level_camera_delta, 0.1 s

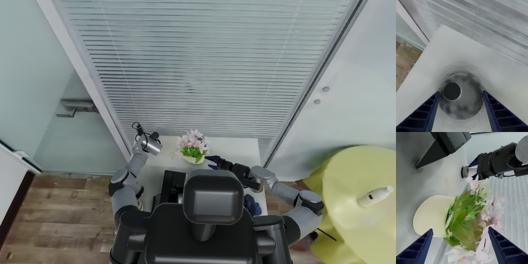R 65 1140 556, -84 35 41, -31 -94 16, 75. L -308 1246 723, -27 82 51, 88 -1 48, 61. Camera 1278, 1 83 55, 100 -1 0

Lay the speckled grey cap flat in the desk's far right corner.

R500500500500500500501 L500489500500500500477
